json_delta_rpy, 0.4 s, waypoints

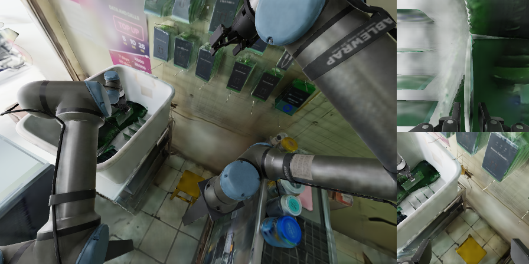R 370 -353 435, 48 3 -88, 2 -100 -2, 88. L 794 43 -219, -1 0 -100, 71 70 0, 23. Camera -59 -40 663, 49 -36 -80, -37 -91 19

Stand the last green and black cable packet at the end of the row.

{"left": {"position": {"x": -0.7, "y": -0.1, "z": -0.5}, "grip": 0.17}}
